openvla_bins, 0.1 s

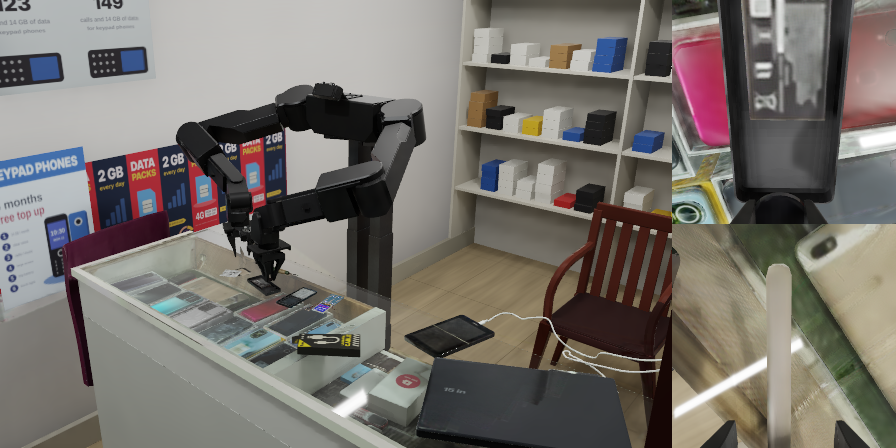R -288 86 1973, 0 94 34, -96 9 -25, 38. L -179 142 1729, -1 94 34, 82 -19 54, 17. Base. Camera 772, 0 -94 -34

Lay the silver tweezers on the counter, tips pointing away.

128 129 128 128 128 129 97 128 131 130 128 128 128 0 128 128 128
